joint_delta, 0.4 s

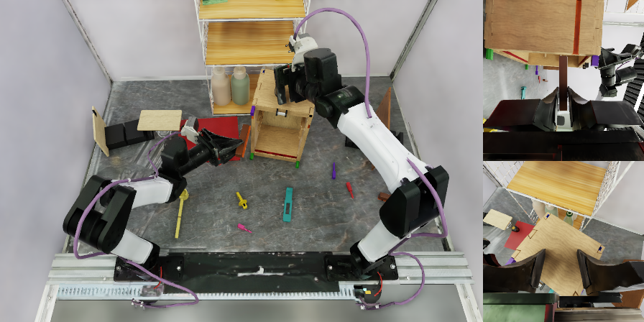R joints 25 93 91 -26 4 1, 434 -101 289, 82 34 -45, 38 -92 0, 70. L joints -25 85 28 52 28 -89, 309 43 189, 61 -79 -6, 6 -3 100, 17. Camera -189 12 955, 50 2 -87, 0 -100 -3

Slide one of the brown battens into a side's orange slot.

R500508498489487493501 L499498515521504499483
